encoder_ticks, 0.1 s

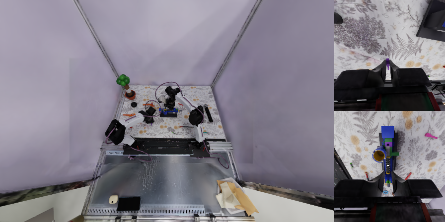R joints 35 122 118 -75 -16 -51, 343 -35 137, 0 34 -94, 100 -3 -1, 24. L joints -36 82 47 -38 -13 -46, 228 159 44, 37 0 -93, 19 -98 7, 9. Camera -175 -4 972, 50 0 -87, 1 -100 0
2451,3442,3389,1200,1862,1466,24,1637,2986,2585,1619,1904,1529,9

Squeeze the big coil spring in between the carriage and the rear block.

2451,3442,3389,1200,1862,1466,23,1642,2998,2559,1636,1876,1543,0
